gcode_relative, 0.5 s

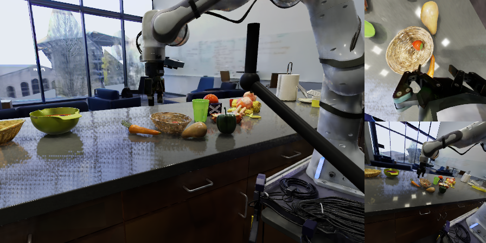R 533 340 128, -4 1 -100, -58 82 4, 88. Camera -225 815 279, 76 -61 -24, -63 -78 0

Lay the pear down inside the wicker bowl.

G91 G1 X-53.8 Y-40.3 Z-0.7 A-0.6 B-0.4 C3.4 S87.4
